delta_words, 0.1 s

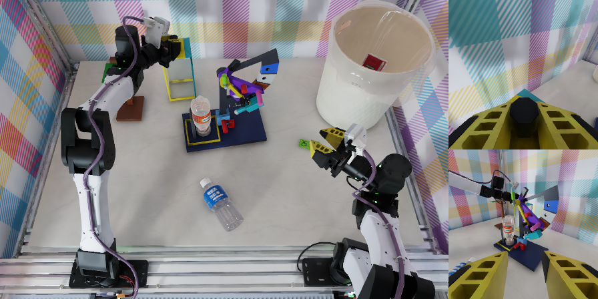R 223 705 437, -73 -3 68, 68 1 73, 37. L -158 721 800, 60 21 77, 80 -3 -60, 24. Camera 948, -1 87 50, 100 1 0

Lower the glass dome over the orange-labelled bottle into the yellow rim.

R right 0 tipaway 0 open 1 L up 65 near 9 tipaway 2 close 24
